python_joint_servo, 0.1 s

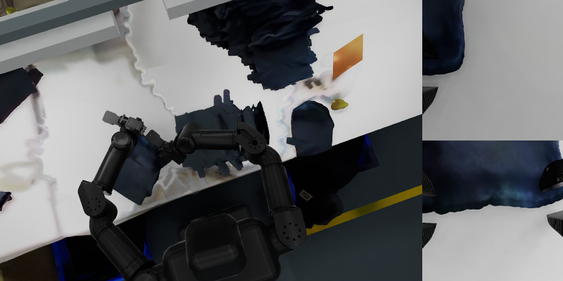R joints -80 -10 95 -77 -127 45 -48, 460 91 22, 25 21 -94, 57 -82 -4, 29. L joints 101 152 88 -64 163 2 74, 587 192 20, 10 9 -99, 75 -66 2, 31. Camera 194 -37 1432, 17 -6 -98, -33 -94 0
right.servo_j([-1.399, -0.176, 1.658, -1.341, -2.215, 0.794, -0.839])
right.gripper.move(0.029)
left.servo_j([1.759, 2.649, 1.531, -1.115, 2.842, 0.036, 1.299])
left.gripper.move(0.031)

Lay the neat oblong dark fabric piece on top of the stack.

right.gripper.move(0.026)
left.servo_j([1.758, 2.650, 1.531, -1.115, 2.842, 0.036, 1.301])
left.gripper.move(0.026)
